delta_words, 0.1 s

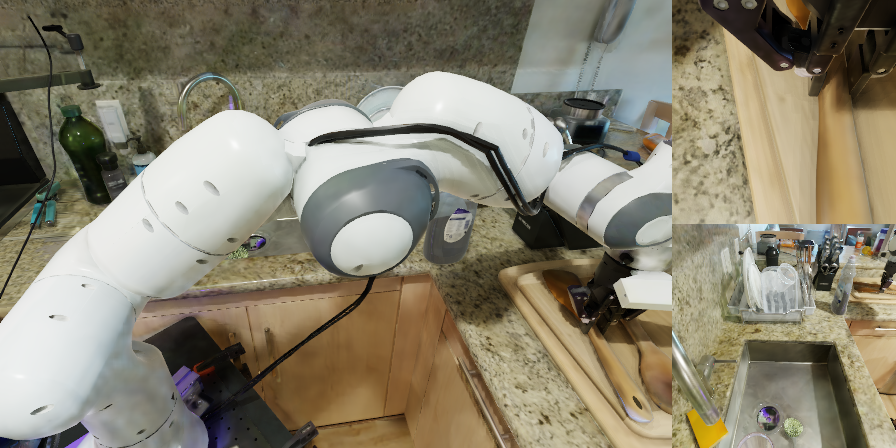R 468 530 442, 1 100 0, 99 -1 -10, 24. Camera 739, 0 57 82, 100 0 0

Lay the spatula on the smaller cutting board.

R down 3 away 6 tipleft 1 close 24
